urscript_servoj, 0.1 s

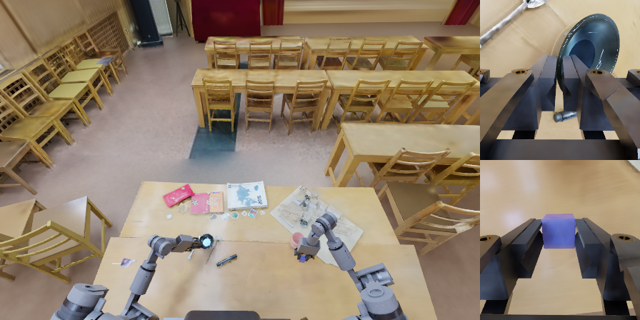R joints 124 -65 -97 -100 41 124 48, 365 -361 129, -1 0 -100, -19 -98 0, 28. L joints 71 101 -87 -99 -15 88 -61, 446 221 87, 28 -44 -85, 47 -71 52, 5. Camera -54 -45 1370, 68 2 -73, 1 -100 -2
servoj([2.1580, -1.1391, -1.7007, -1.7389, 0.7175, 2.1630, 0.8349]) # right
rq_move(158) # right
servoj([1.2327, 1.7673, -1.5111, -1.7277, -0.2586, 1.5444, -1.0657]) # left
rq_move(237) # left

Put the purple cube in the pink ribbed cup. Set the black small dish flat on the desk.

servoj([2.2563, -1.1143, -1.7282, -1.6312, 0.7398, 2.1531, 0.7108]) # right
rq_move(255) # right
servoj([1.1403, 1.8357, -1.4515, -1.5991, -0.1878, 1.4875, -1.1297]) # left
rq_move(255) # left
